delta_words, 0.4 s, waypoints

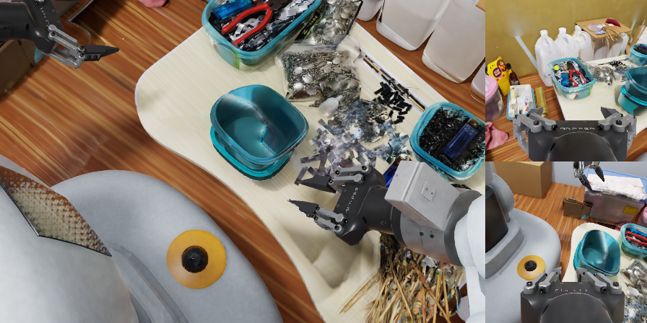R 74 733 227, -59 72 36, 44 -9 89, 25. L -204 762 502, 74 58 36, 44 0 -90, 101. Camera 930, 0 94 35, 100 0 0

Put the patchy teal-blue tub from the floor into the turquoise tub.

done
